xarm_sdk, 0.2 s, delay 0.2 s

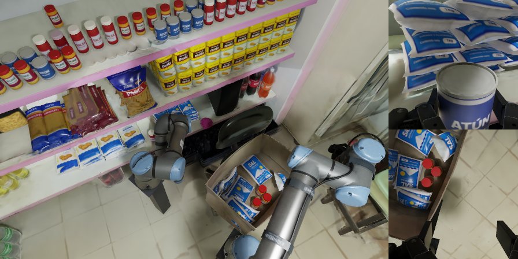R 353 -386 722, 0 0 -100, 27 -96 0, 76. L 382 467 68, 67 71 -24, 73 -69 0, 62. Camera -184 -175 1634, 40 32 -86, 63 -78 0
right.set_servo_cartesian([353.4, -385.6, 722.4, 179.9, 0.2, 15.9])
right.set_gripper_position(740)
left.set_servo_cartesian([382.3, 466.6, 68.3, 180.0, -76.0, 46.6])
left.set_gripper_position(598)

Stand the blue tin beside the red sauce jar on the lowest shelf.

right.set_servo_cartesian([353.4, -385.5, 722.3, 179.9, 0.3, 15.9])
right.set_gripper_position(737)
left.set_servo_cartesian([323.8, 551.5, 62.3, 180.2, -75.9, 60.0])
left.set_gripper_position(215)
